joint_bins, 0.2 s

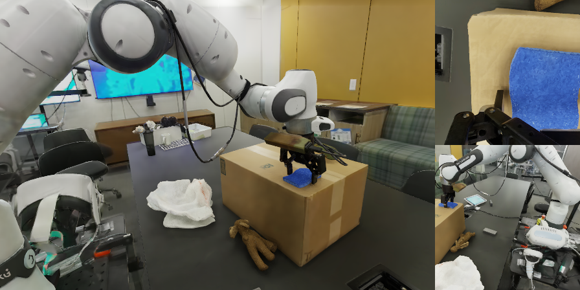R joints 2 48 4 -77 -3 131 -8, 765 60 267, 9 2 -100, -23 97 0, 84. Camera 279 -438 607, 35 89 -30, 92 -38 -7

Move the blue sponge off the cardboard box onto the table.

128 128 128 128 128 128 128 255
